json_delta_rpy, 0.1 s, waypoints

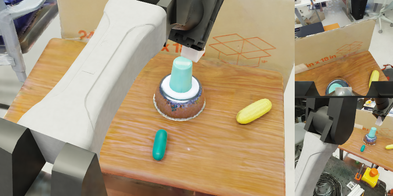R 590 -91 201, 76 -23 -61, -29 -96 -1, 29. Camera 80 -147 639, 62 17 -77, 27 -96 0

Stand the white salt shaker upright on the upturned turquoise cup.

{"arm": {"position": {"x": 13.3, "y": 16.3, "z": -12.8}, "rotation": {"roll": 0.1, "pitch": 1.9, "yaw": 2.4}, "grip": 0.31}}
